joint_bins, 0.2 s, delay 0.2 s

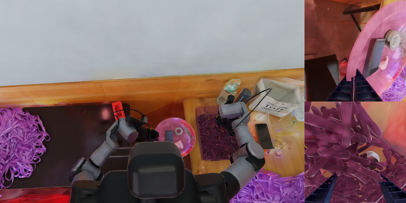R joints -41 -56 33 -59 -58 79 -35, 368 -472 22, -3 -18 -98, -76 -63 13, 78. L joints -32 20 -33 -101 51 80 37, 313 -56 81, 5 -56 -83, 7 -82 56, 4. Camera -15 -10 1331, 42 -2 -91, -5 -100 0

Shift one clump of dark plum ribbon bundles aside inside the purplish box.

128 128 128 128 128 128 128 190 128 128 128 128 128 128 128 0
